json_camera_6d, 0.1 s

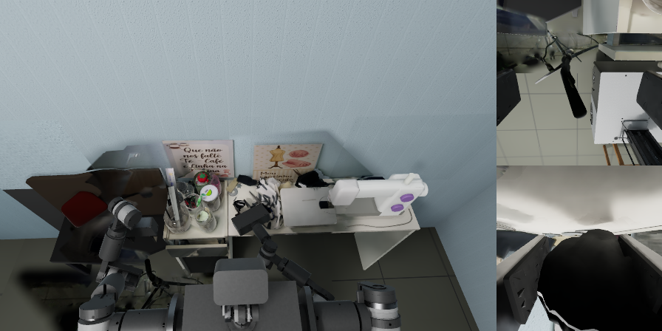R -37 191 1403, -42 -44 79, -87 43 -23, 46. L -442 310 1231, 2 58 81, 100 -4 1, 86. Camera 1293, 1 -57 -82
{"right": {"position": [-0.037, 0.191, 1.403], "rotation": [0.238, 0.790, 0.565, -0.875, 0.427, -0.228], "gripper": 0.046}, "left": {"position": [-0.442, 0.310, 1.231], "rotation": [-0.035, -0.814, 0.580, 0.999, -0.038, 0.008], "gripper": 0.086}}

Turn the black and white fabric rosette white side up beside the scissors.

{"right": {"position": [-0.036, 0.194, 1.408], "rotation": [0.181, 0.817, 0.548, -0.889, 0.374, -0.263], "gripper": 0.042}, "left": {"position": [-0.442, 0.310, 1.231], "rotation": [-0.036, -0.814, 0.580, 0.999, -0.038, 0.008], "gripper": 0.086}}
